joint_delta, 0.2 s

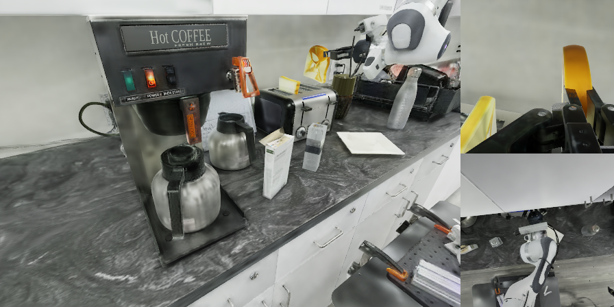R joints -25 -2 5 -130 138 141 25, 660 -168 329, 99 9 -10, 10 -99 12, 11. Camera 49 634 426, 75 -43 -49, -51 -86 -3

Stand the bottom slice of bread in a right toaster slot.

R506540505542529525521490
